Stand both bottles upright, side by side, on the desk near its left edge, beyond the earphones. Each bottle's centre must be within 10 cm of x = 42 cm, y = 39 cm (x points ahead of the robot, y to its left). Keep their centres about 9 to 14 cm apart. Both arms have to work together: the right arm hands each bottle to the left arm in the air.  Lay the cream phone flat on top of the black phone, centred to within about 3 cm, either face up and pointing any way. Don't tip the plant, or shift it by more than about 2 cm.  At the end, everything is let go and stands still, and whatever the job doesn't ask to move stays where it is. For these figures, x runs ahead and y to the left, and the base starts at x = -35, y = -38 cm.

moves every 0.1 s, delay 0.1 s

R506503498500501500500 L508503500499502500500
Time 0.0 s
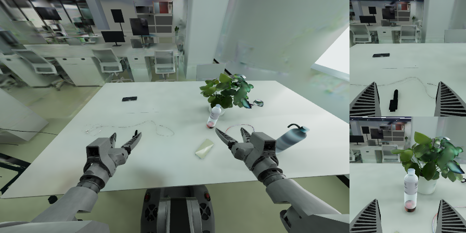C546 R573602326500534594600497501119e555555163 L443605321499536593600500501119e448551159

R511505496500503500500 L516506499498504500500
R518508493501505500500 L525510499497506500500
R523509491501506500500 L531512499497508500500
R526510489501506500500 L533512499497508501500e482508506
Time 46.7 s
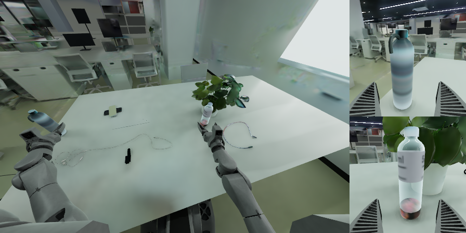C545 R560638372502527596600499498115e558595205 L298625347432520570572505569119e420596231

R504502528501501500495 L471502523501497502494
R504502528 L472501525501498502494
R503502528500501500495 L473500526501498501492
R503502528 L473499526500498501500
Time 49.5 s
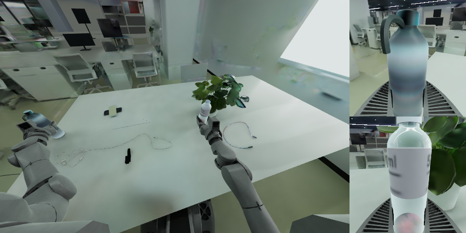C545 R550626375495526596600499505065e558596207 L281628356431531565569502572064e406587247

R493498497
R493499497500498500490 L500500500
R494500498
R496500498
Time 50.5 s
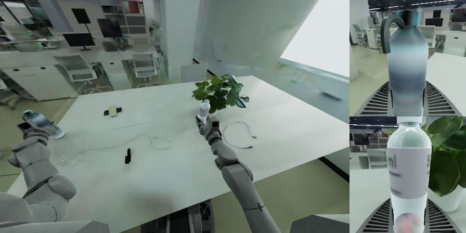C545 R548625374493526596600499507065e559595206 L281628356431530566569501572064e406587247

hold
hold
R494500499500499499490 L501501499501500501490
R488499499500497499490 L502501498502500502490
R483498499500496499490 L502503499501500501540
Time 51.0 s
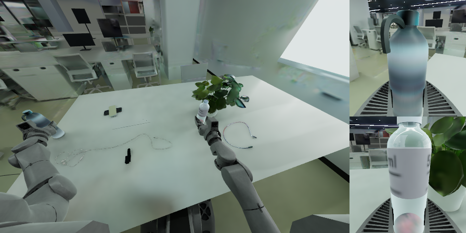C545 R546625373492526596600499509065e559595206 L281628356430529566569501572064e406587246

R479496499500495500490 L501503500500500500540
R477495500500495500490 L501501500500500500540
R477494500501495499490 L501503500500500500525
R478495501501495499490 L501503500500500500515
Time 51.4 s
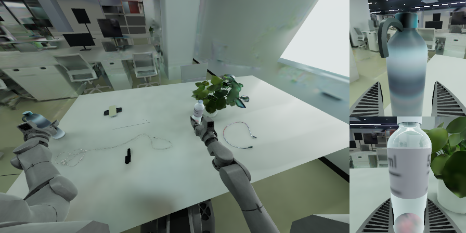C545 R537624372485527595599499516065e560595206 L281628355430527566569501572109e406588246

R478494501501495500490 L501503500500500499507
R478494501500495500490 L507501495
R478494500500495499490 L512499489500501500500
R478494501501495499490 L519500481
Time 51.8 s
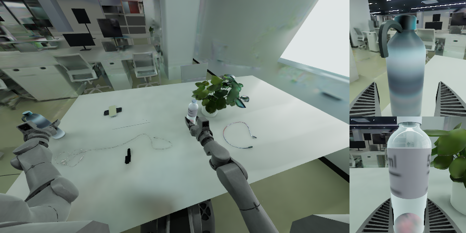C545 R527623371478527594597499523065e561596207 L282627354430527567569501572118e408589244

R478494501501495500490 L523500476500501501500
R478495501501495500490 L526501475
R478496500501495499490 L526501476500501500500
R478496500501495499490 L528499479500503500500
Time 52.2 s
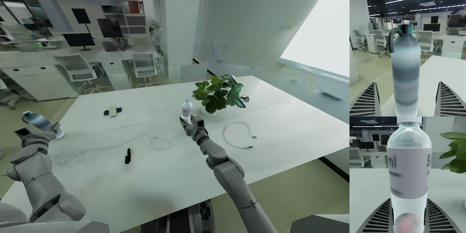C545 R517621370471526592595500530065e561596208 L291625346431525568570501571118e416594235

R478496501500495499490 L529498482500504500500
R480496501500495499490 L528497487500505500500
R483495502501496500490 L525497492499505499500
R487495502501497500490 L520498494499505499500
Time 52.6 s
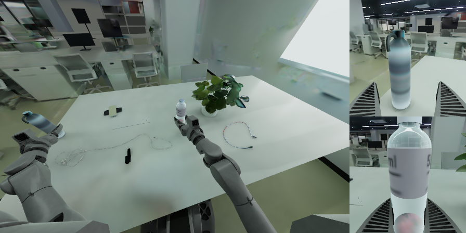C545 R508621369464527589593499537065e561597210 L302622341435524572574501567118e423597225

R493497502 L511500497
R495497502501499499490 L509500498500502500500
R494498502501498499490 L511498499500503500500
R494498502 L511499499
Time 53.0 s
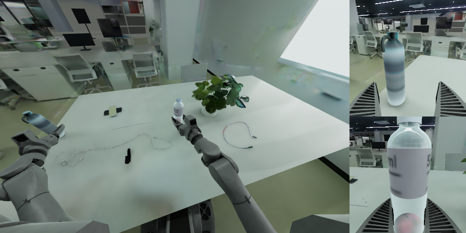C545 R504620369462526588592499540065e561598211 L307621340438524575577501563118e425597221

R495498501 L508500499499502500500
R496498501500499500490 L507500500
R498498503 L507500500500502500500
R498497503 L507500501
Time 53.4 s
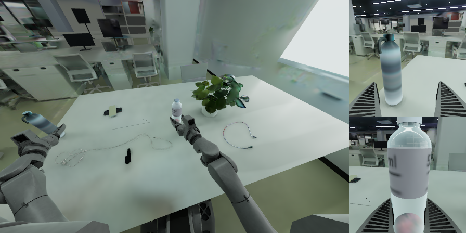C545 R501620369460527588591499542065e561598212 L310620340440524576579501561118e426597219

R497498502 L506500500500502500500
R497498502500499500490 L506498501e498498494
R500499502 L504499500
R501498502
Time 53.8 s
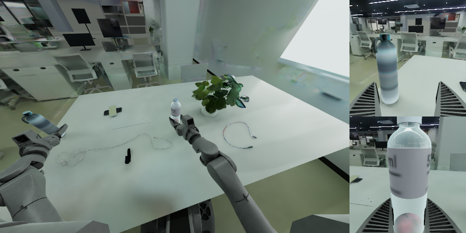C545 R500620368459527587590499543065e561598213 L313619340442524578580501559118e426596217

R502498503
R502498503
R502498503
R502499502
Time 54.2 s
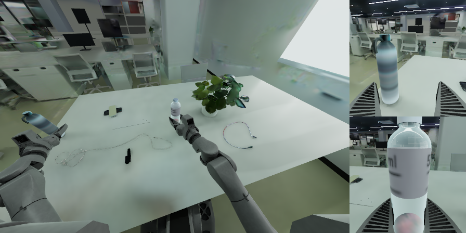C545 R500619369459527587590499543065e561598213 L313619340442524578580501560118e426596217

hold
hold
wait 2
R496500500 L509499501500503500500
R492500499500498500490 L518498501500506500500
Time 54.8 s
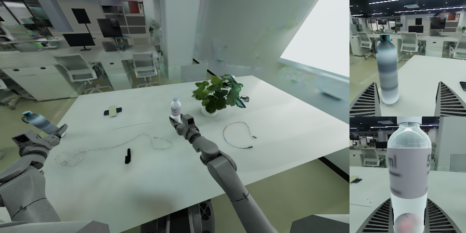C545 R500619369459527587590499543065e561598213 L313619340442524578581501559118e426596216

R486500499500497500490 L528497501500509499500
R483500498500496500490 L534496500499510499500
R482500498500496500490 L537497499499510500500
R482500498501496500490 L538497500500510500500
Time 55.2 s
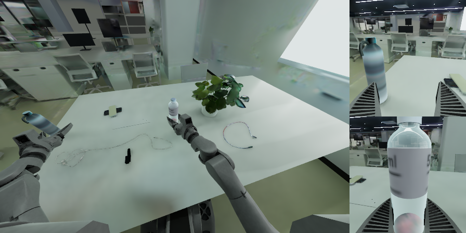C545 R495619369455526586589499546065e561599215 L324617341452524584587501549118e427595210

R482500498501496499490 L537497500500511500500
R482498499501496500490 L537495500500511500500
R483498499500496500490 L536494500500511500500
R482499498500496500490 L537494500500511500500
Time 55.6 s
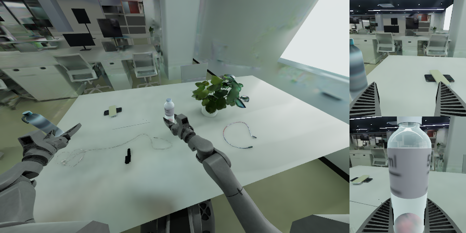C545 R489619368451526583586499551065e561600217 L339615342466525591594501535118e429592204

R482499498500497500490 L537494500500510501500
R482499499500497500490 L537494501500510501500
R483499499501496499490 L537494500500511500500e496491485
R483499499501496499490 L536494500500511500500e495490486
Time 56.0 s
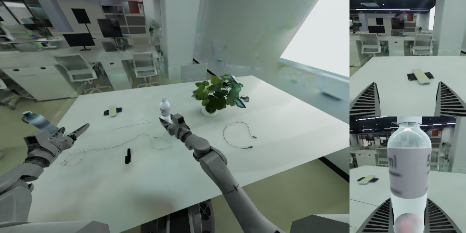C545 R482619367447526581583500555065e560600220 L354613343479525595598500521118e429590198

R483499499501496499490 L536494500500511501500
R483499499500496500490 L537493501500511501500
R483500499500496500490 L537493500500511501500
R482499498500497500490 L537493500500511500500
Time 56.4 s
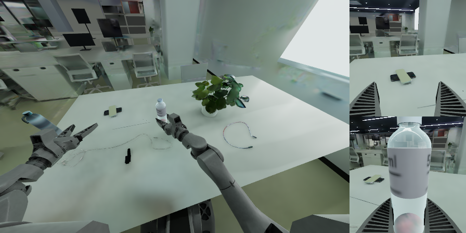C545 R476619367443526578580499559065e560601223 L369611343494525597600501506118e428587194

R481499498500497500490 L536493501500511500500
R482499499501496499490 L536494501500511501500
R483499499501496499490 L537494500501511501500
R483499499501496500490 L537493500501511500500
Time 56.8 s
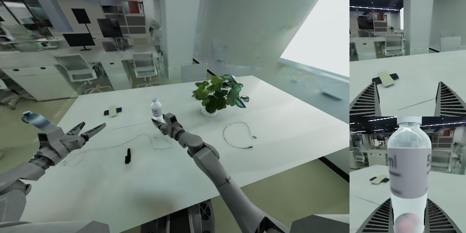C545 R469619366439526575577499563065e558601226 L384609344508525596600501491118e426584192

R483500498500496500490 L537493501500511500500
R482498498501496500490 L537493501500511501500
R482497498501496500490 L537494500500511500500
R482498499500496500490 L536493500500511500500
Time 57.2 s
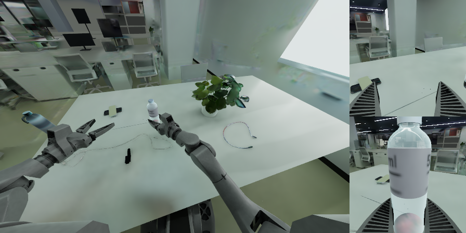C545 R463619365435527571574499567065e557602229 L399606345523525594597501476118e423583191

R482497499501497500490 L536493500500511500500
R482499498501497500490 L537494500500510500500
R482498499501496500490 L537495500500510500500
R482496500501496500490 L537494500500511500500e487495504
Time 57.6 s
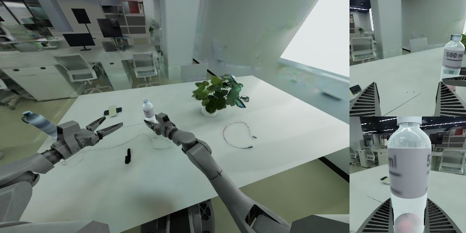C545 R456620365432527568571499571065e556602232 L414603346536524590593501462118e420582192

R481496499501496500490 L536494500500511500500e485495506
R481497498500496500490 L536495499500511501500
R482498498500496500490 L536494501500511501500
R482499498501496500490 L536494504500510500500
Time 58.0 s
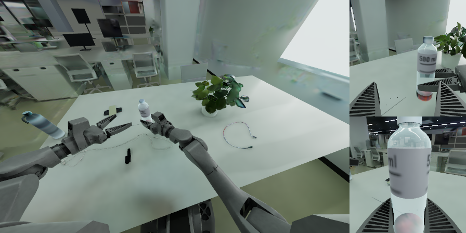C545 R450619365428527565567499574065e554602236 L428601346550525583586501449118e415581194

R484499498501497500490 L532494514500507500500
R486496499501497500490 L527496522501504500500
R491496499 L513497517
R494498499 L507498516500500501496
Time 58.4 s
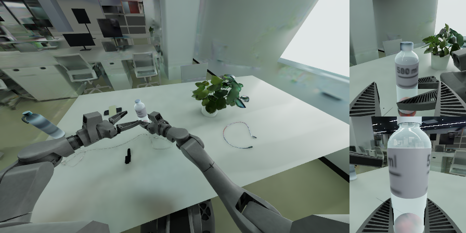C545 R445619364426527562564499577065e553602239 L441600351557524578581500441118e412582201

R494499498 L509501518
R494499498 L510499518
R496499499 L506498513
R497500499 L504499511501499501488
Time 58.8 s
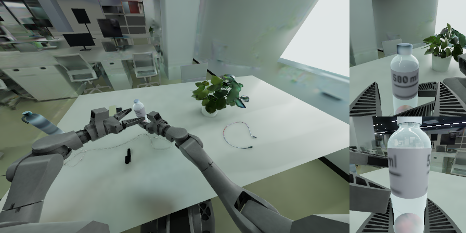C545 R443619364425526561563499577065e552601239 L445600357557525578581500441115e410584206

L504500510501499501488
L504499509
L503499508
L502500507
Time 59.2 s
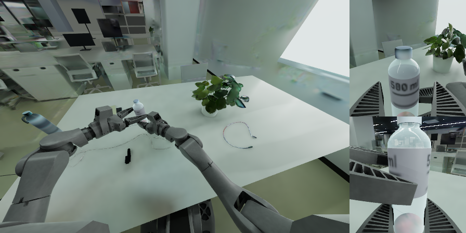C545 R443619364425527561563499577065e552601239 L448600360557524579581501441102e410585209

L501500506
L500500506
L500501506
L500501506
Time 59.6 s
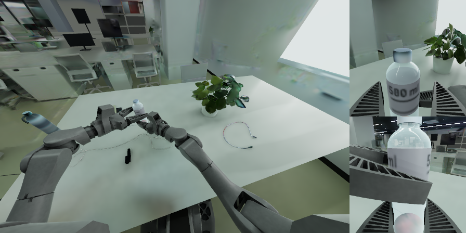C545 R443619364426526561563498577065e552601239 L449599362557524579581501441102e410586211

L499501504500500500460
L498501503500500500460
L499501502500500501460
L500500501500500501460
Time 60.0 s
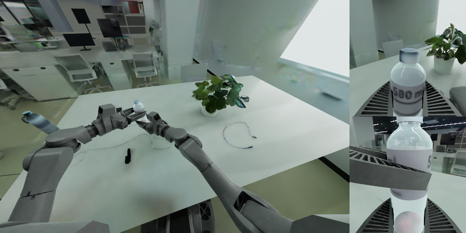C545 R443619364426527561563498577065e552601239 L449600364557524579581501442062e410586212

L499500500500500500460
L499500500500500500460
L500500501500500500460
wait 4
R500500499500499500540
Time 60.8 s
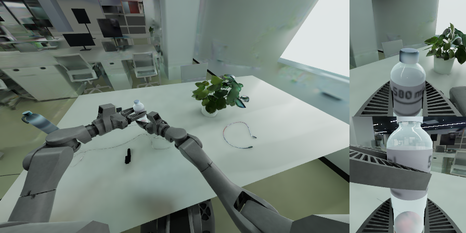C545 R443619364426526562564498577065e552601239 L449599364557524579581501441061e410586212

R500500499500499501540
R500500500500499501540
R501502501499500500524
R502502501499500500515
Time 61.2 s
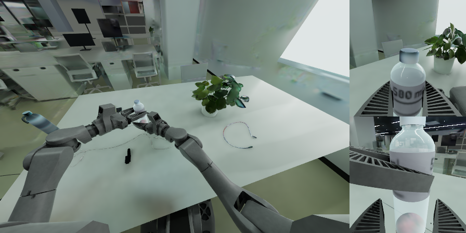C545 R442618363425526561563498578109e552601239 L449600364557524579581501441061e410586212

R502501501499500500507
hold
hold
hold
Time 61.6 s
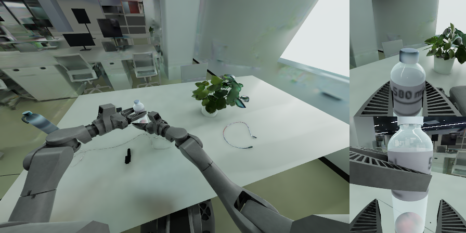C545 R443618363425526561563499578118e553602239 L449600364557524579581501441061e410586212

R511498491 L491500503
R522496481 L483500507
R525499476 L474499510500499500490
R523501477 L470496511501498500490
R520501479 L466497509501496500490
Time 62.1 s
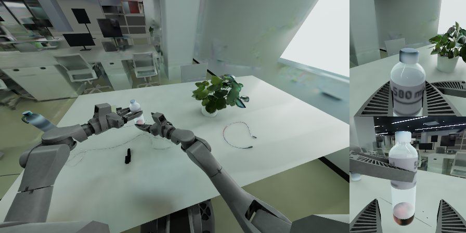C545 R451615358425525561563499578118e558602233 L441601366555525579582500443061e408586214

R518501481 L466497506501495500490
R515501483 L466498502501493500490
R513502485 L466499500501492500490
R510502488 L465501497501490500490
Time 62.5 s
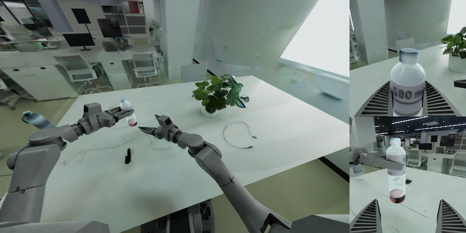C545 R458614352425525561563499578118e564602227 L426601368548525584587501450061e408585214

R508502490 L465502496501489500490
R506502493 L465502495500489500490
R503502495 L465503495500488500490
R501501497 L465504495500488500490
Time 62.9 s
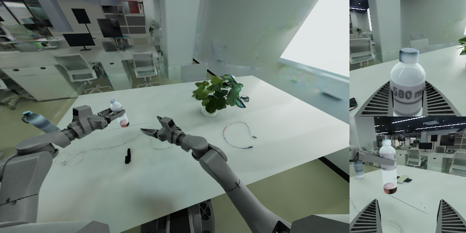C545 R461614349425526561563499578118e566601223 L411601367534525591593501464061e411586209

R500501498 L465504495500489500490
L463503495500489500490
L463503495500488500490
L464504495500488500490
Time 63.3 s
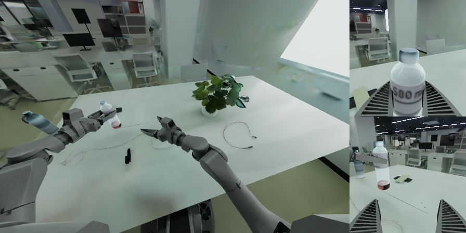C545 R461615349425526561563499578118e567601223 L396602365519524595598501480061e415587206

L465503494500489500490
L464503494500489500490
L464502495500488500490
L463502496500488500490
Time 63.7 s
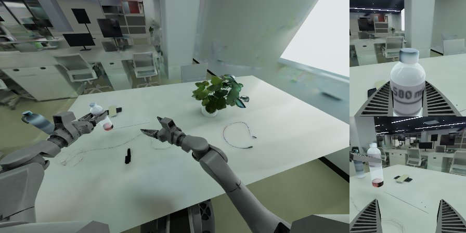C545 R461615349425526561563499578118e567601223 L382604362503525597600501497061e419589205

L463501496500488500490
L463501496500489500490
L463501496500489500490
L463502496500488500490
